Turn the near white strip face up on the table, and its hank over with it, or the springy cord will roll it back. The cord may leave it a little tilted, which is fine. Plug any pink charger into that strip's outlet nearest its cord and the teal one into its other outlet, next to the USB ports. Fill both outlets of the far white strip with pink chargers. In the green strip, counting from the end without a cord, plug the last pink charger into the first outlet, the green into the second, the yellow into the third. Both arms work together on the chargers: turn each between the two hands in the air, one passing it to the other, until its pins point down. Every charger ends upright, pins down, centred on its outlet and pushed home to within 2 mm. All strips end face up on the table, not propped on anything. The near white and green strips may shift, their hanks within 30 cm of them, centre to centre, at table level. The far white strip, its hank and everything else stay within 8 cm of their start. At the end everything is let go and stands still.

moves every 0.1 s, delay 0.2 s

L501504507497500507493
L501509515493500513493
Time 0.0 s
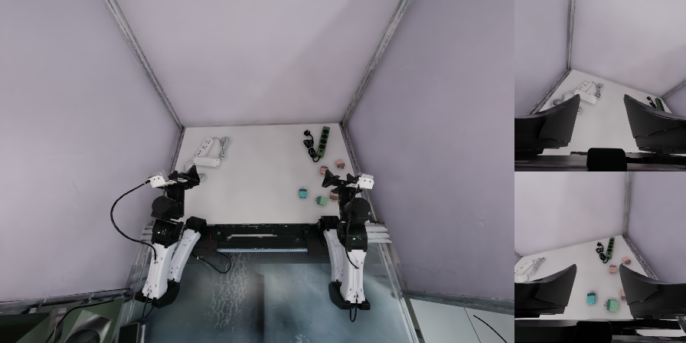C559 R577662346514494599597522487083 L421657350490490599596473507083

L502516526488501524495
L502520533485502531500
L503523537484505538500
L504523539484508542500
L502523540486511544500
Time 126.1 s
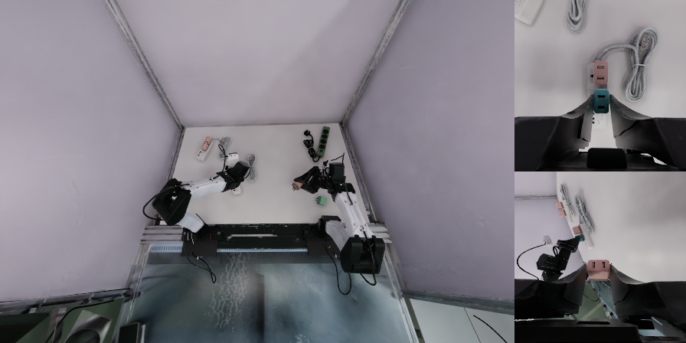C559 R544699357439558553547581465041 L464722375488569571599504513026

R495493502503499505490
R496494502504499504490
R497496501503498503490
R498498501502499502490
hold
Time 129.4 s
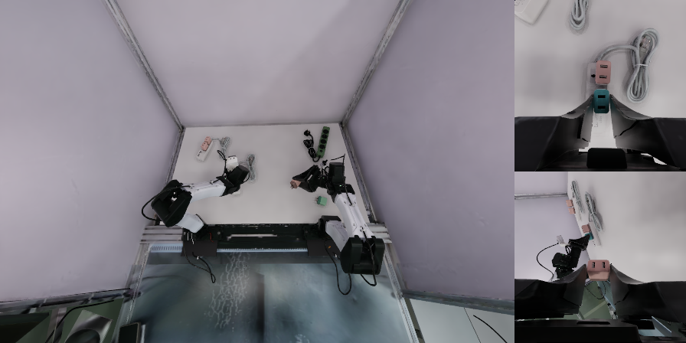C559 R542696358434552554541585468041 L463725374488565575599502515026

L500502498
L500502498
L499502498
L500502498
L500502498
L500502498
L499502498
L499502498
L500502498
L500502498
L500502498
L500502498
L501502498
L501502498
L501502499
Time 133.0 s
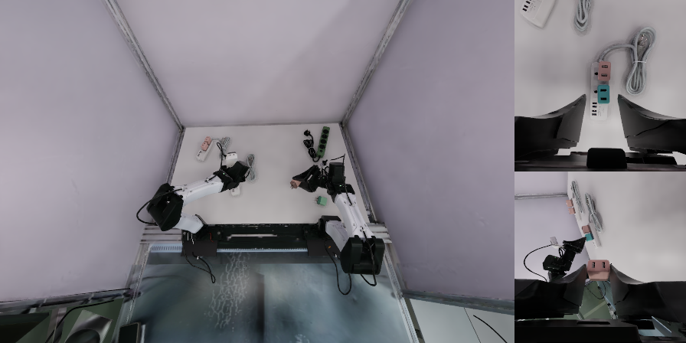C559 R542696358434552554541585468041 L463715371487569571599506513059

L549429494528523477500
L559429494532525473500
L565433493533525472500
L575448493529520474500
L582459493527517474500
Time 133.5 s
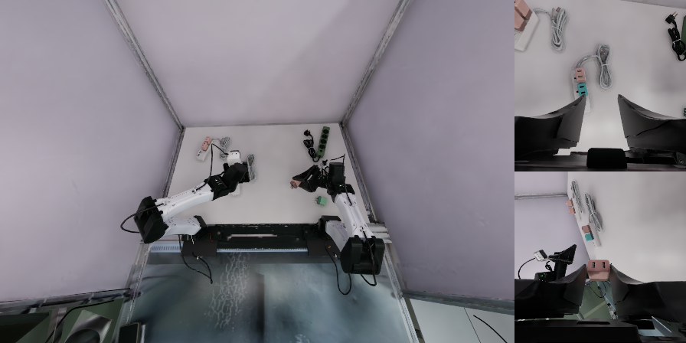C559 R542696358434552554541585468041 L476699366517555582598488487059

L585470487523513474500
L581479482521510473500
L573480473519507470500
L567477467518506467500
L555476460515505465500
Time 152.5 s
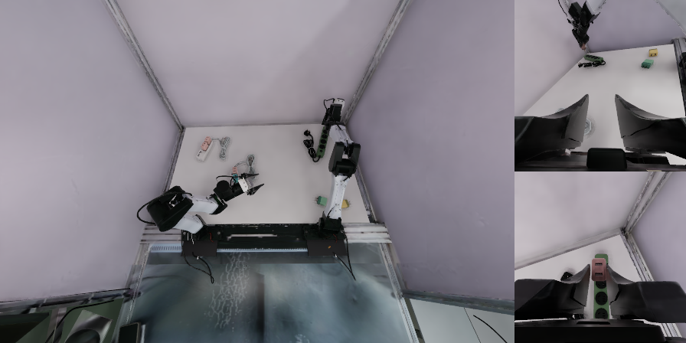C559 R605705465532547582593503463026 L497700358589499545542535416048

R497502499
R497502499
R497502499
R498502498
R499502498
R499502498
R499502498
R499502499
R499501499
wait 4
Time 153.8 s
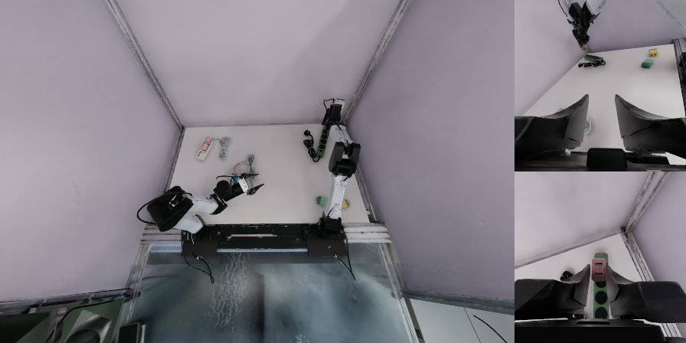C559 R605706464532548582593503463026 L497700358589499545542535416048

R502502500
R504504500
R507508500
R510511499
R510512499
R511514500
R511513501
R509513503
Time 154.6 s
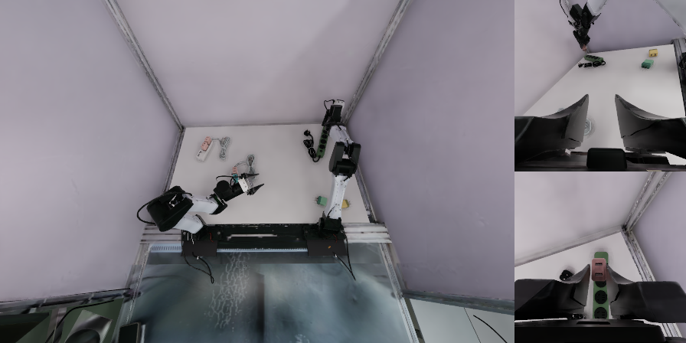C559 R605707464531549582593503463026 L497699358589499545542535416048

R507516503
R507519503
R507518502
R507516502
R507514502
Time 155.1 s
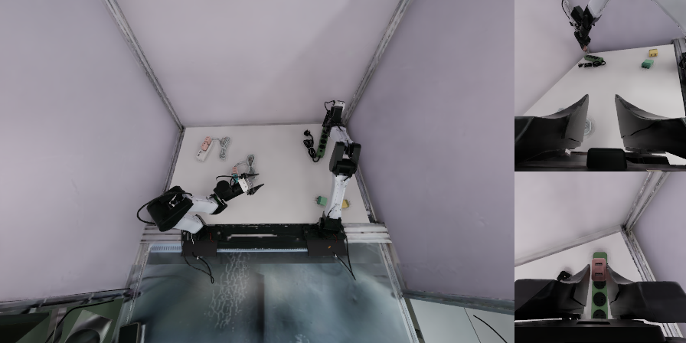C559 R606709464530549582593504463026 L497699358589499545542535416048

R507511502
R507510501
R507510501
R507510500
R507509501
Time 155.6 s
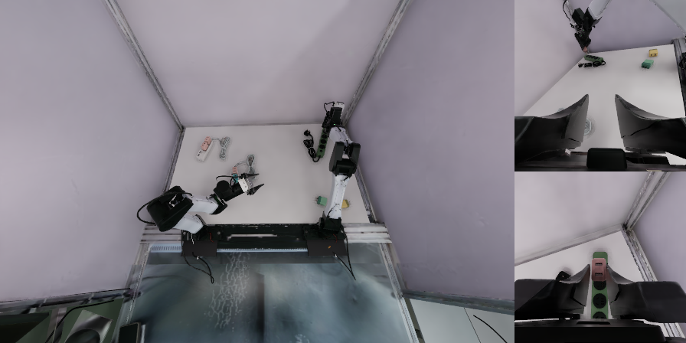C559 R606711464530548582593504463026 L497699358589499545542535416048

R507510500
R506508500
R504506500
hold
R499498502
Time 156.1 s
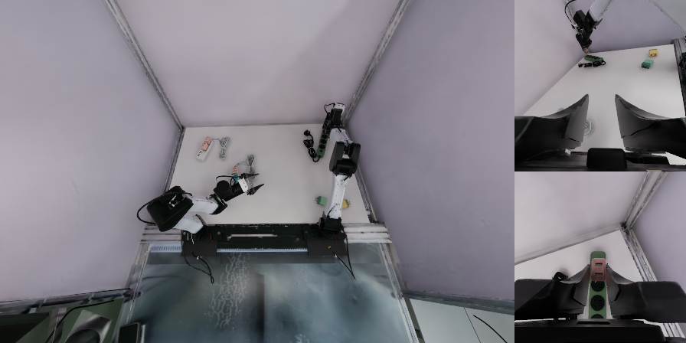C559 R608713464531549582593503463026 L497699358589499545542535416048

R498497501
R498498501
R499498500
R499498500
R498499500
R499498500
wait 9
R500500500
R501501500
R501503501
R501505501
R501507501
R501510501
R501512501
R501514501
R501516501
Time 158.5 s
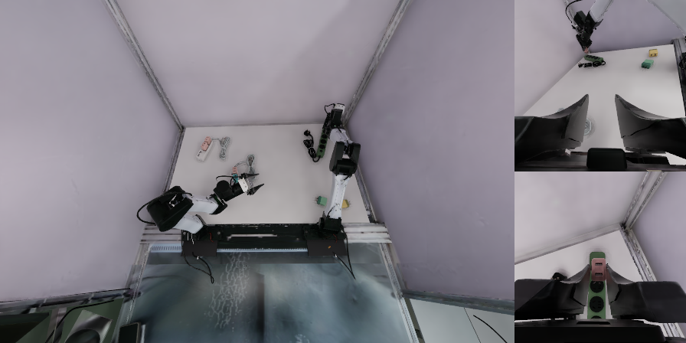C559 R608714465531548582593503463026 L497699358589499545542535416048

R501518500
R501516500
R501514499
R501512500
R501511500
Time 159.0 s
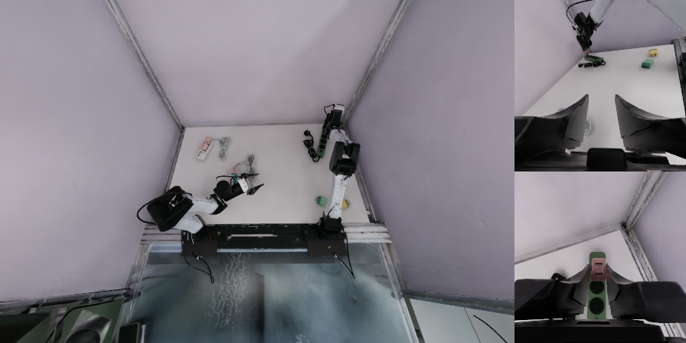C559 R608715465531548582593503463026 L497699358589499545542535416048

R501511500
R501511499
R500508499
R500505499
R500505498
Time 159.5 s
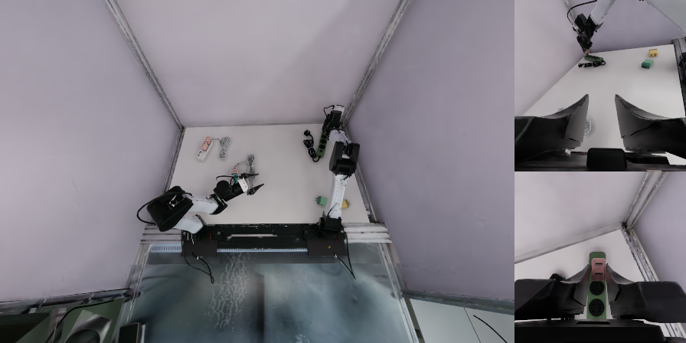C559 R608716465531547583593503463026 L497699358589499545542535416048

R500504498
R500503498
R500502498
R500502498
R500502498
R500502498
R500502499
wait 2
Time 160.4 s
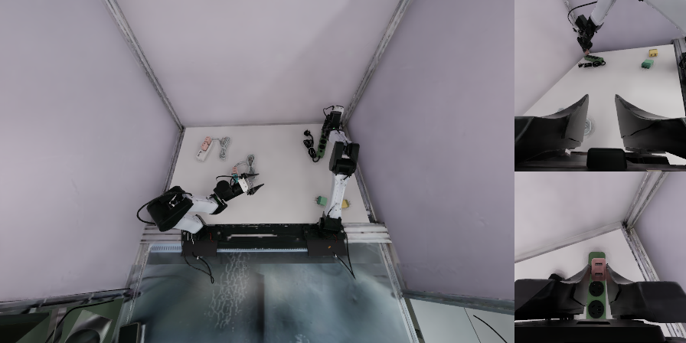C559 R608717465531547582593503463026 L497699358589499545542535416048

hold
R500509497498501500490
R499516495497500501490
R499520494496500501490
R498523493496500501490
R497528491495500501490
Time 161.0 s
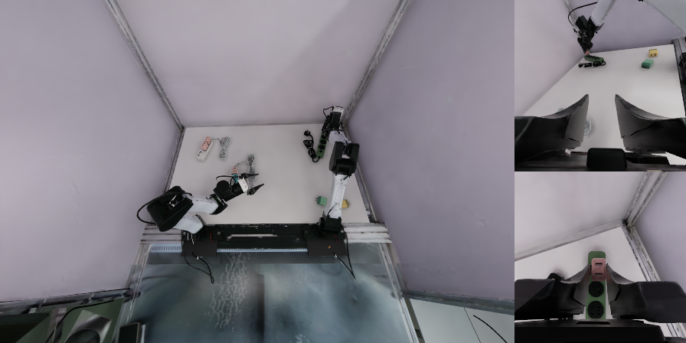C559 R608719465531548582593503463026 L497699358589499545542535416048

R497534488494500501490
R496539486492500502490
R495544483490500502490
R495547480489500502490
R495550479485499503490
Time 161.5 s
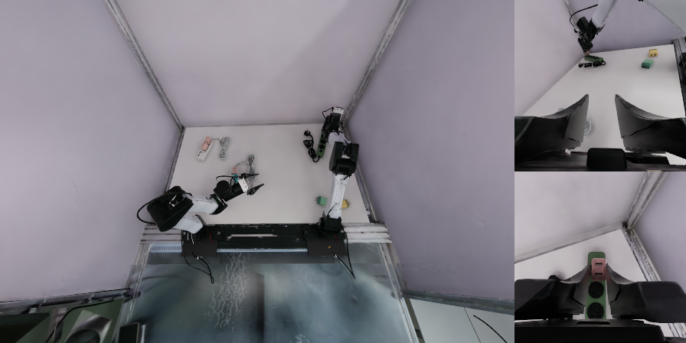C559 R608719465531544584593504463026 L497699358589499545542535416048

R494552479481499504490
R494555479477499505490
R495557479475500505490
R495561477476500505490
R494563474478500504490
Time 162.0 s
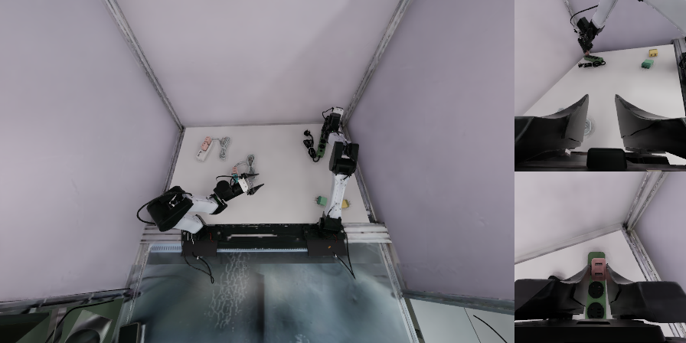C559 R608719466532544584593504463026 L497699358589499545542535416048

R493565472480499504490
R493567471480499504490
R493571469480499504490
R493572468480500504490
R492573467479500504490
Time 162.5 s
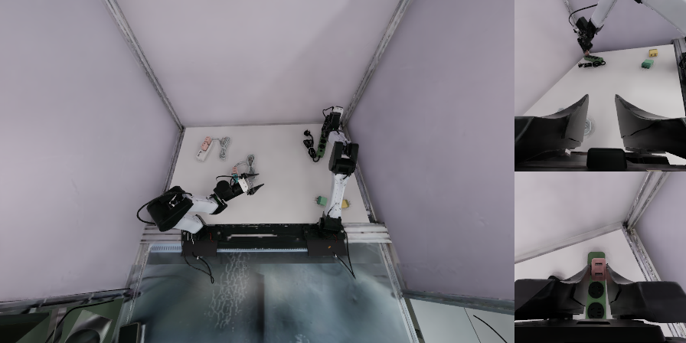C559 R608719466531546583593503463026 L497699358589499545542535416048

R492575465478500504490
R492574465478499504490
R492576464478499504490
R491578463477499505490
R491580462476500505490
